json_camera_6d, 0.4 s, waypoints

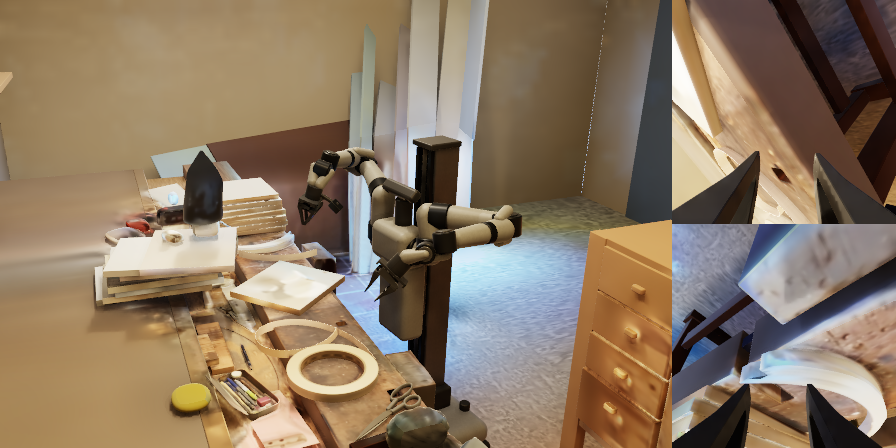R -104 -13 2270, -26 87 41, -31 32 -89, 34. L 102 195 1832, -66 73 21, 73 68 -8, 34. Base. Camera 913, 0 -94 -34
{"right": {"position": [-0.104, -0.013, 2.270], "rotation": [0.913, 0.363, -0.185, -0.309, 0.324, -0.894], "gripper": 0.034}, "left": {"position": [0.102, 0.195, 1.832], "rotation": [0.202, -0.097, 0.975, 0.728, 0.681, -0.083], "gripper": 0.034}, "base": [0.000, 0.000, 0.000]}

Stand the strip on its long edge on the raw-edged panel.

{"right": {"position": [-0.104, -0.013, 2.270], "rotation": [0.914, 0.363, -0.184, -0.309, 0.323, -0.895], "gripper": 0.035}, "left": {"position": [0.102, 0.195, 1.832], "rotation": [0.202, -0.097, 0.974, 0.727, 0.681, -0.083], "gripper": 0.035}, "base": [0.011, -0.002, 0.041]}
